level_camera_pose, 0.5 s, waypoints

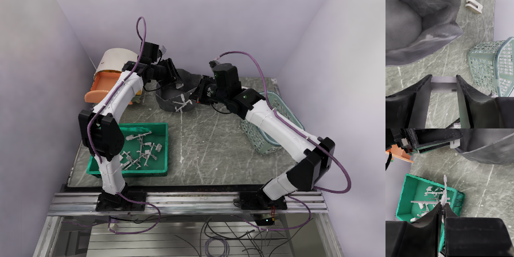R 20 554 478, -60 48 64, 77 57 30, 5. L -42 595 595, 56 60 57, 75 -65 -5, 36. Camera 852, 3 86 51, 100 -4 0
R505639370440548564577557530005 L490649399556560557575435495036

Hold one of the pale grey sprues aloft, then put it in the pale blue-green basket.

R507638373439550562577557530000 L482667429513557581599496486000
